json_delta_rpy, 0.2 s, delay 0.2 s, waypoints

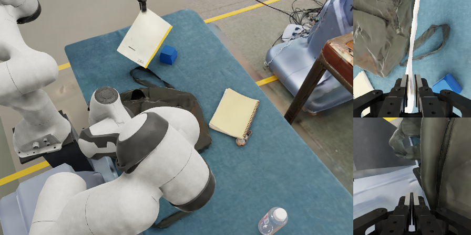R 155 118 34, -22 20 -95, 92 -27 -27, 2. L 511 446 293, -15 -52 -84, 2 85 -53, 8. Camera 172 -516 1048, 25 48 -84, 89 -45 0

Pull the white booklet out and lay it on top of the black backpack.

{"right": {"position": {"x": 13.3, "y": 1.3, "z": -2.4}, "rotation": {"roll": -0.3, "pitch": -1.6, "yaw": -0.7}, "grip": 0.00}, "left": {"position": {"x": -0.9, "y": 0.1, "z": 0.1}, "rotation": {"roll": -0.2, "pitch": 0.1, "yaw": -0.3}, "grip": 0.00}}
